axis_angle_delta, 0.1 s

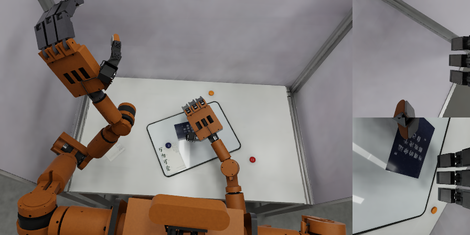R 503 -27 57, 3 -6 -100, -95 31 -4, 68, tips -132 -43 139, -170 -123 132, -147 -153 129, -123 -179 117. L 521 296 638, 90 -24 -37, 32 93 18, 100, tips -132 47 138, -192 158 118, -169 189 118, -140 213 106. Camera 1 30 1214, 42 2 -91, 10 -99 2

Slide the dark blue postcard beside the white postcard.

right position: -0.1 0.1 -0.9; rotation: 0.14 0.22 -0.97 1.0; gripper: 6.1; thumb: -0.1 -0.2 -0.2; index: 0.8 0.6 0.1; middle: 0.8 0.7 0.2; ring: 0.8 0.7 0.1
left position: 0.0 0.0 0.0; gripper: 9.9; thumb: 0.0 0.1 -0.1; index: 0.0 0.0 0.0; middle: 0.0 0.0 0.0; ring: 0.1 0.0 0.0
